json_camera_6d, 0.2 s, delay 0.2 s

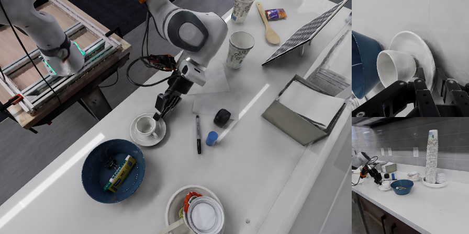R -58 -2 652, -52 79 33, 42 -10 90, 20. Camera 605, 0 -45 -89
{"arm": {"position": [-0.058, -0.002, 0.652], "rotation": [-0.739, -0.612, 0.282, 0.424, -0.096, 0.901], "gripper": 0.020}}

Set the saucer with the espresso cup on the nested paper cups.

{"arm": {"position": [-0.056, 0.003, 0.654], "rotation": [-0.744, -0.597, 0.300, 0.428, -0.082, 0.900], "gripper": 0.020}}
